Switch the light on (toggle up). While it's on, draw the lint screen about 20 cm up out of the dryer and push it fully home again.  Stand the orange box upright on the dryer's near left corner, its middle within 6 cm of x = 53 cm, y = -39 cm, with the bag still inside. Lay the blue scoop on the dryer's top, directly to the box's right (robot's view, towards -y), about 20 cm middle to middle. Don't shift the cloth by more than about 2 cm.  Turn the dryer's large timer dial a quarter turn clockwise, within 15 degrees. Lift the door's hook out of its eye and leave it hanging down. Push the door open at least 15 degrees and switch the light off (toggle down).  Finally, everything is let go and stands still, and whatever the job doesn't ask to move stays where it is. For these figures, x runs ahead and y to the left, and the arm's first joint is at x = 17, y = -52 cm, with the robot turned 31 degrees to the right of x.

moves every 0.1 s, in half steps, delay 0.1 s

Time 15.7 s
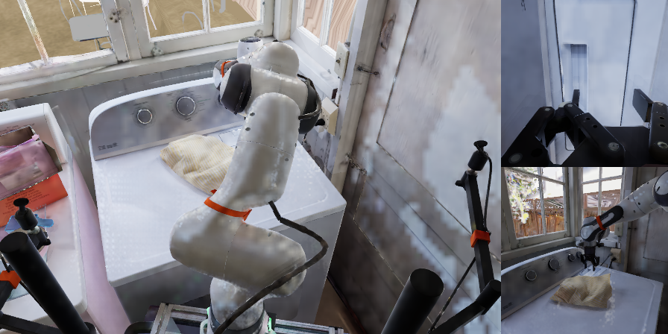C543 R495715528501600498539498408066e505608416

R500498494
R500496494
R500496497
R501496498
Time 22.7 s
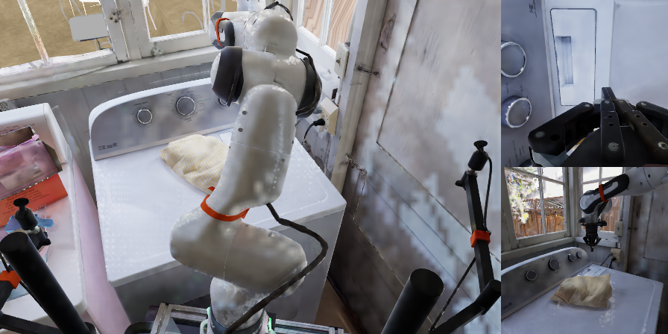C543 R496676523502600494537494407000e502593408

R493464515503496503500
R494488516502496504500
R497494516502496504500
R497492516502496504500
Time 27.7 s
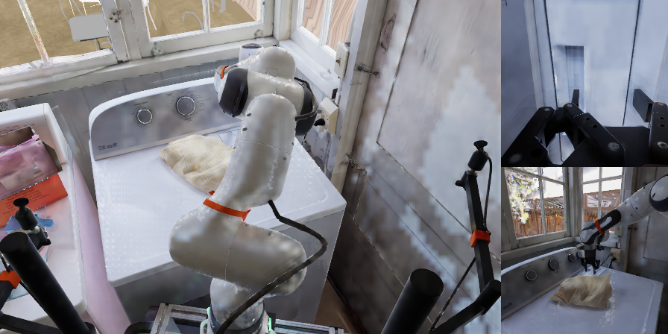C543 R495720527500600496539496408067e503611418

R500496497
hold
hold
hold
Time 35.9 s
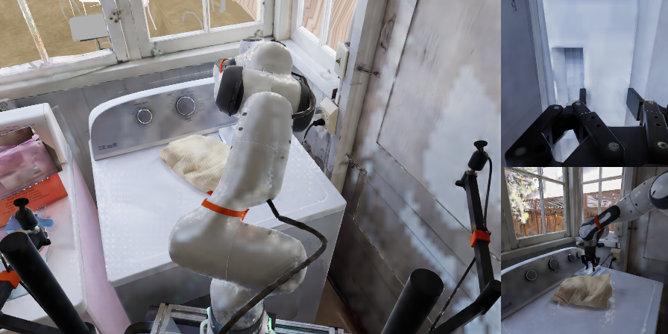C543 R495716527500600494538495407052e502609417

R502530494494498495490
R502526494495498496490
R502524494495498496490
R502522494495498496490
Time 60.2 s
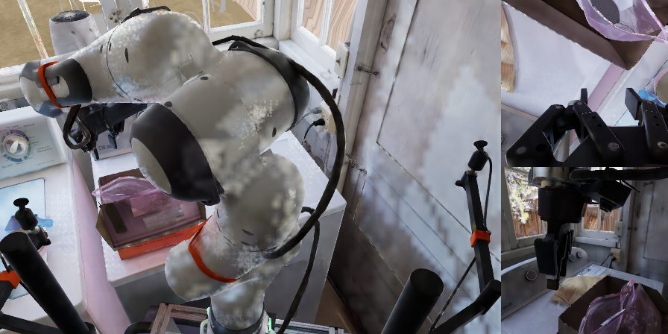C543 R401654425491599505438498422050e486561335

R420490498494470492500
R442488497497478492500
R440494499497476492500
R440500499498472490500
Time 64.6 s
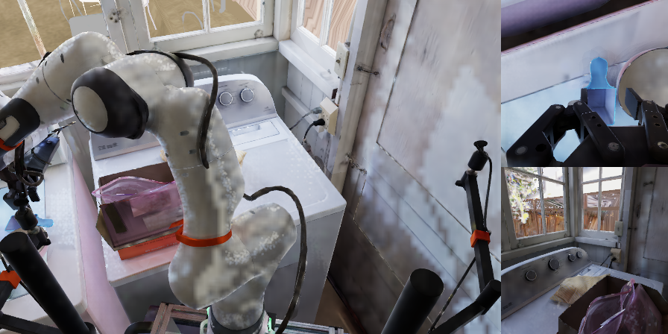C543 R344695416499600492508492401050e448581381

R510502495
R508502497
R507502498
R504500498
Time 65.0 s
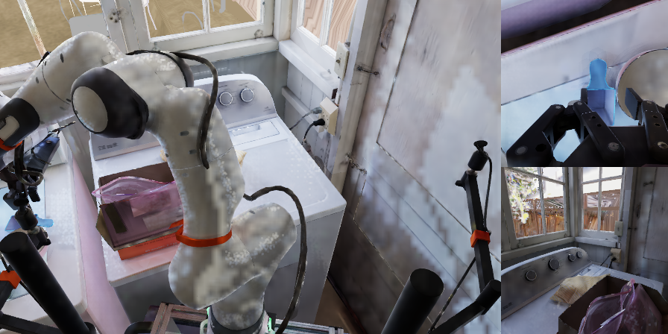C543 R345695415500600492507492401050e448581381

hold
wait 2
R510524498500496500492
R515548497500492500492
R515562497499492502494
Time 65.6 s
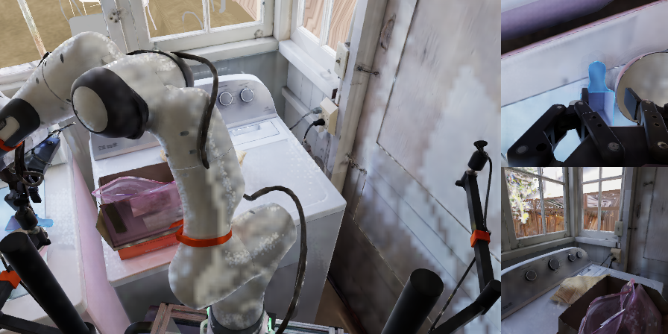C543 R346696415501600492508491401044e448581381

R507570501499492504500
R495572503499492507500
R488570505499492507500
R483568504499494507500
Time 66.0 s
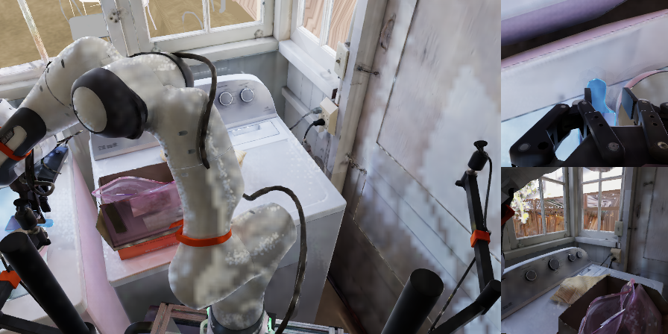C543 R350705414503600492509491401042e447582382

R480564504499494507500
R479558503499496507500
R477552502499496507500
R476538503499496507460
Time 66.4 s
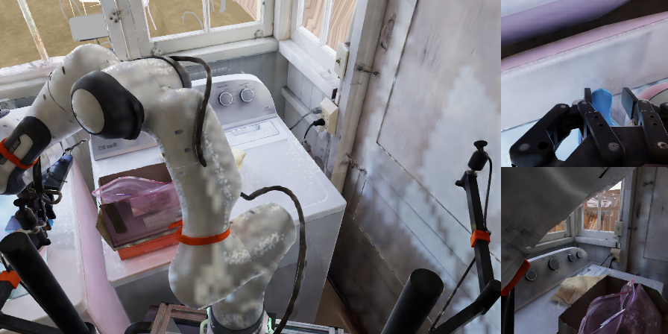C543 R351712414503600491510491401042e445585384

R476528503501496508460
R478518505501498508460
R478514505501498508470
R478514505499498507479
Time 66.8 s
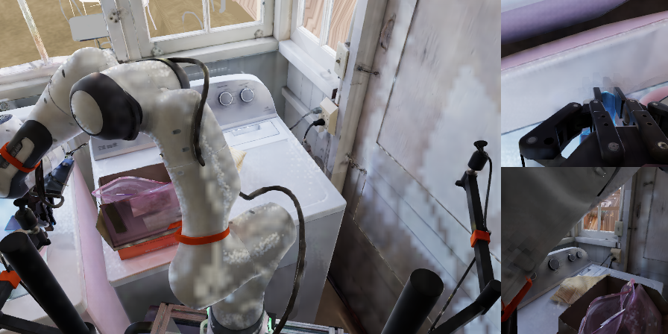C543 R351714414503600491511491401020e444586385

R479514503499498507479
R482514503500498506479
R487512502
R493508502
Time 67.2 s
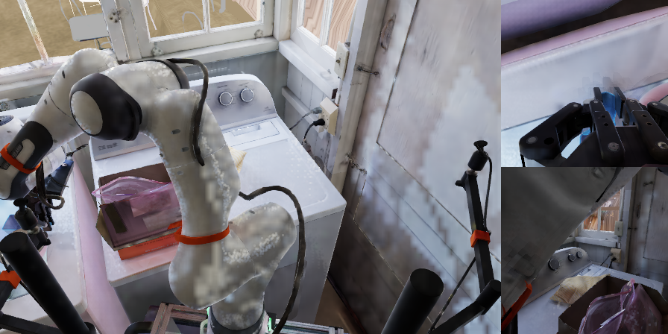C543 R349715414500600492511492401020e444587385

R496506502
R497504500
R497486503
R498468506
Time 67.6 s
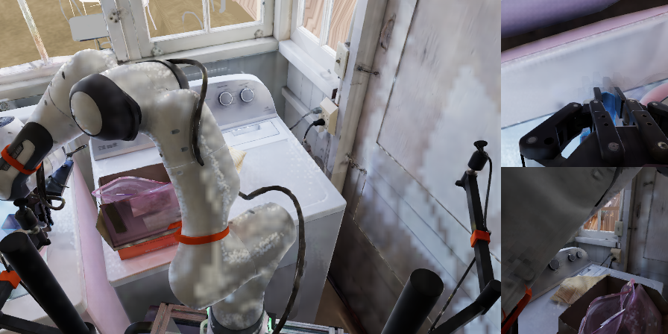C543 R348716414500600492512492401020e444587386

R501442511
R504418514
R514388515
R522366514
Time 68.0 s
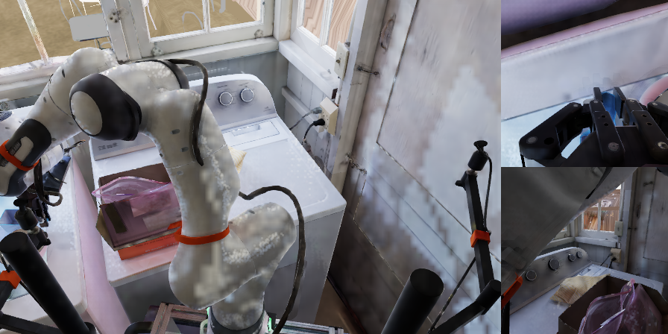C543 R346712417499600493512493401020e444586385

R526388504495500496490
R525420495494500498490
R523456485493502496490
R520476480493502496490
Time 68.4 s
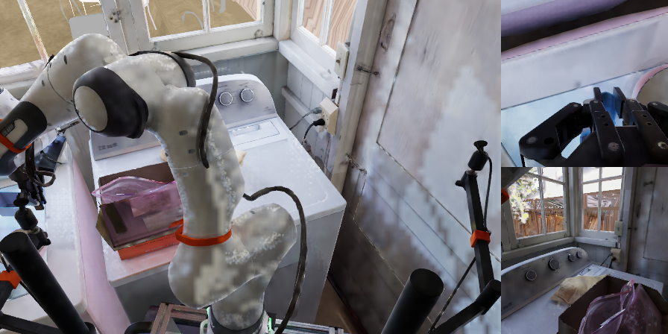C543 R347699421498600495513495401020e448582382

R520482480493502496490
R518482482493502496490
R516482485494502498490
R513482490
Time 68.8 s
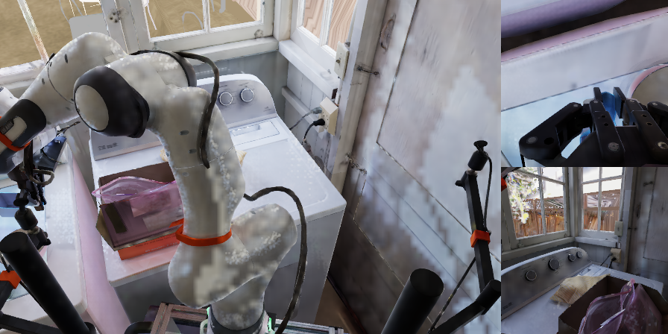C543 R348698419500600492512492401020e448581382

R510486495
R508492497
R504498498
hold
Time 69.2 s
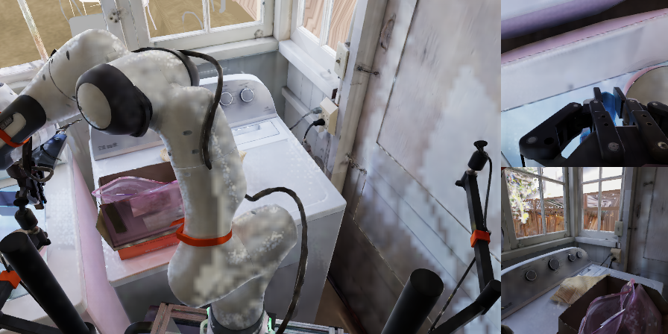C543 R349696418500600491512491401020e450580381

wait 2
R497502503
R497502503
R497502503
R496502502
R496502502
R496502502
R496502502
R496502502
R496502502
R496502502
R496502502
R517492520500498503490
R540482537
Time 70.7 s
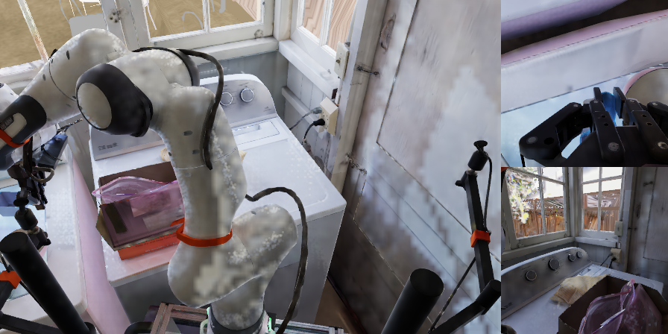C543 R350696418500600491512491401020e450580381

R560472554500496503490
R557472544
R566466540
R569464536500496500490
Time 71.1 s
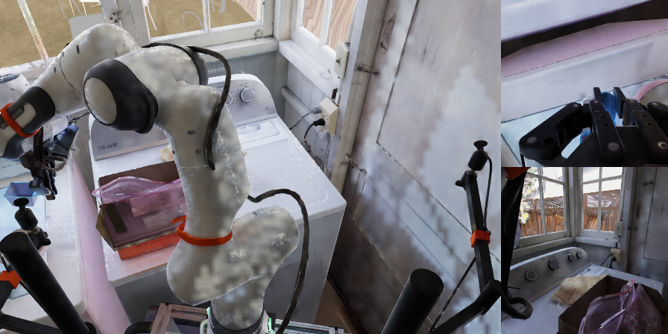C543 R355694426499600491513491401020e454578382

R577462539500494500490
R566468527
R572468527
R577470527498496499490
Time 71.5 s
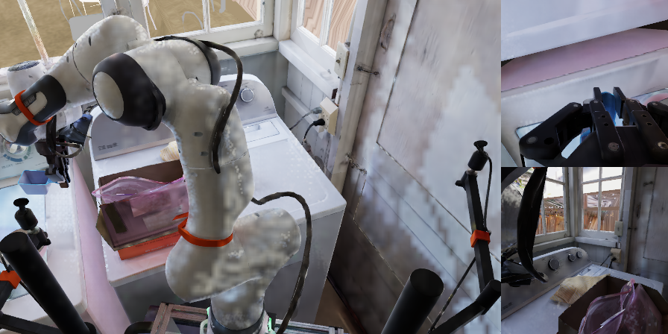C543 R363690434497600491515492401020e459575381

R588468533
R574472524
R580474524498496499490
R584476522
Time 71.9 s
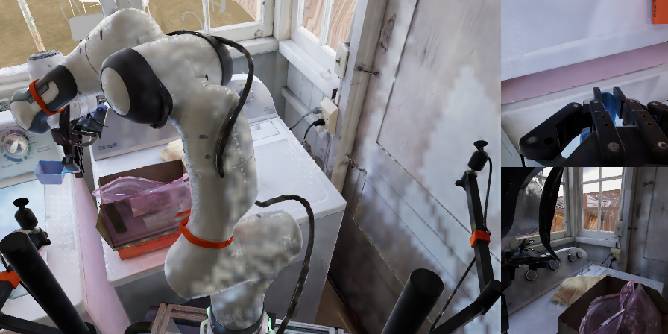C543 R373686440496600491516492402020e463573379

R594476525498494499490
R578480517
R582482515
R586484513498496499490
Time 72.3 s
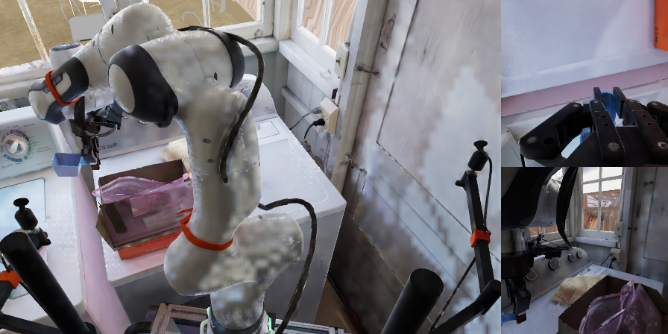C543 R383684446495599491518492402020e467570377

R595486515498494499490
R579486509
R580486511
R583488511497496500490
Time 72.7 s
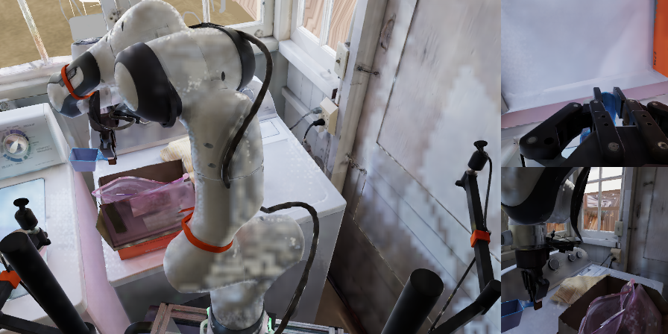C543 R394683451495599491520492402020e471568375

R593488514
R577490508
R579490509497496500490
R582488509497494500490
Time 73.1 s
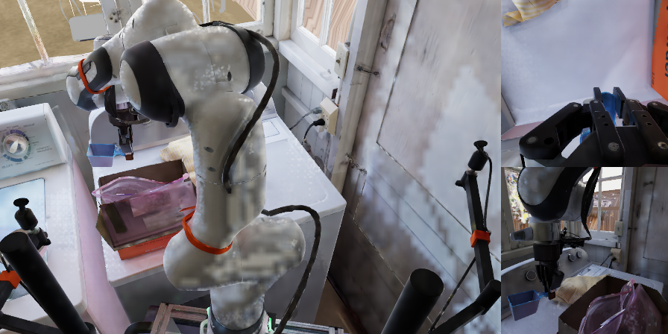C543 R406683455494599491521492403020e474567373

R590488511497494500490
R576488507
R576488507497496500490
R579488507
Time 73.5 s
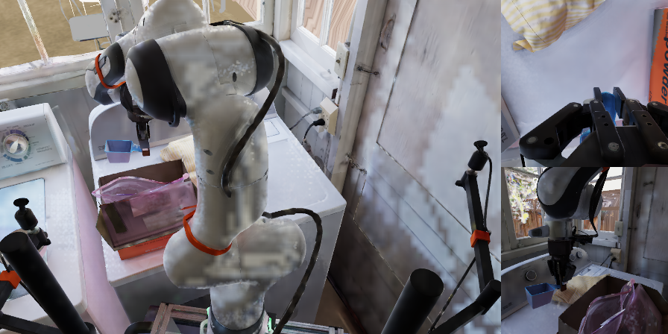C543 R417682459494599490524492403020e476566372

R587488512497494500490
R571490506
R573490507
R576490507496496502490
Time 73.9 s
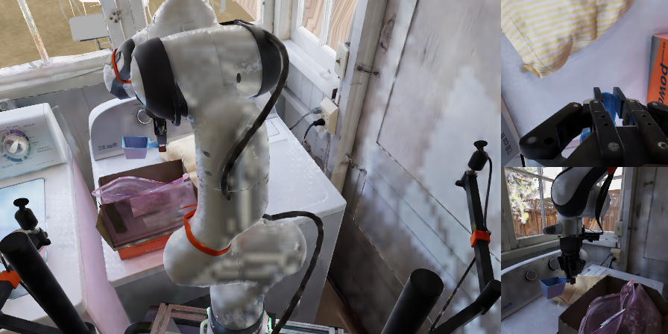C543 R429682463494599490525492404020e479565371

R586488510496494502490
R571488506
R574490500
R576492494497496503490
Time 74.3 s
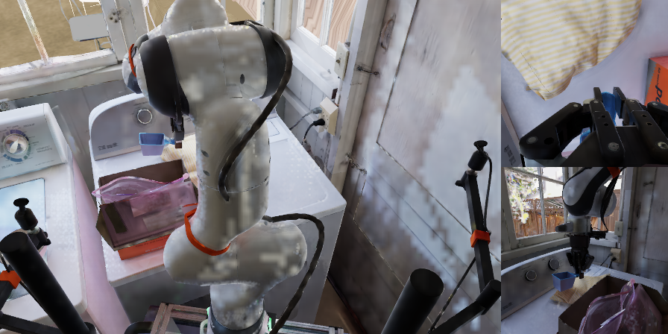C543 R440682467493599490527492404020e481565371

R586494492497494503490
R570492489497496503490
R572496475496496502490
R571498460496494502490
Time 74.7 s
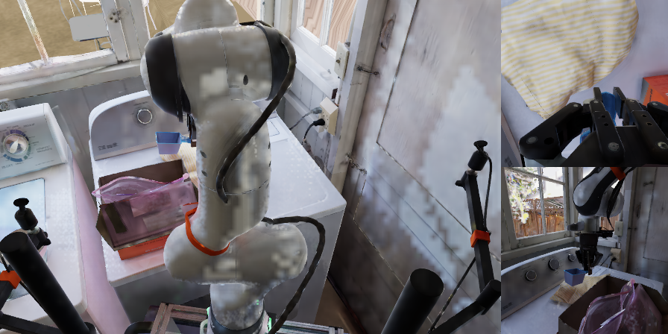C543 R452682469492599490529493405020e483565370

R580502450496494502490
R563498454
R561500444497496503490
R556502435
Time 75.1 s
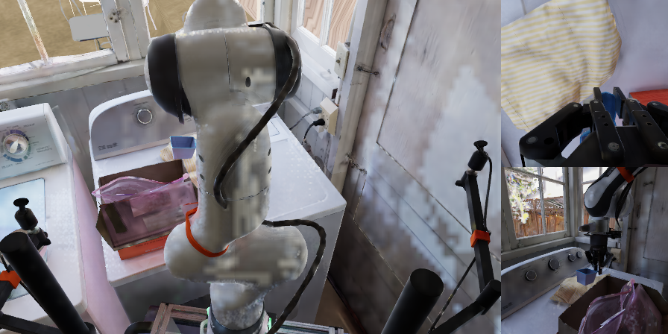C543 R463684464492599488531491405020e485564366

R561506423499496504490
R549504437
R549506434503496503490
R550508432503496503490
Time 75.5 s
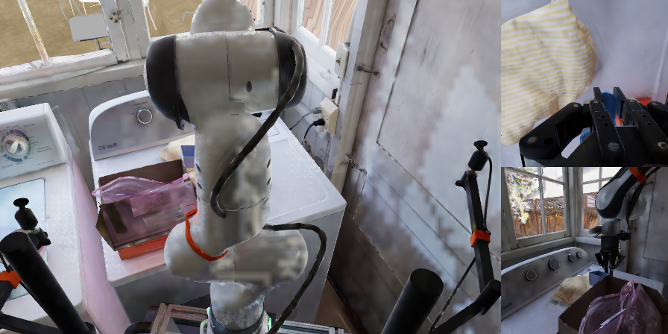C543 R471685456491599486533490406020e486562360

R555512426505496504490
R544508440505496504490
R541522443506498502490
R538536443504498501490
